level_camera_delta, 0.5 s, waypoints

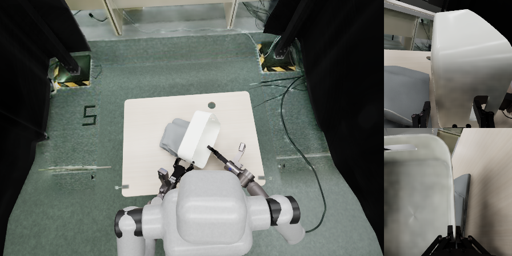R 93 1235 333, -71 16 69, 23 97 1, 3. L -30 1176 246, 53 10 84, 81 -35 -47, 70. Camera 1296, 0 94 34, 100 0 0

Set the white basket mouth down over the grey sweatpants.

R500500500500500500497 L504500508500500500500
